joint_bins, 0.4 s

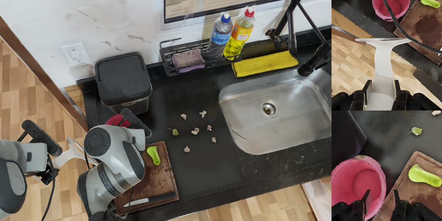R joints -77 -58 111 -106 48 129 75, 513 106 120, 26 -17 -95, -84 -53 -13, 41. L joints 8 -18 0 -144 -9 130 67, 446 346 258, 8 -12 -99, -82 -58 0, 42. Camera 221 41 1033, 38 -10 -92, -24 -97 0

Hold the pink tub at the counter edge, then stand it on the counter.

124 120 134 132 133 131 133 123 128 128 128 128 128 128 128 7
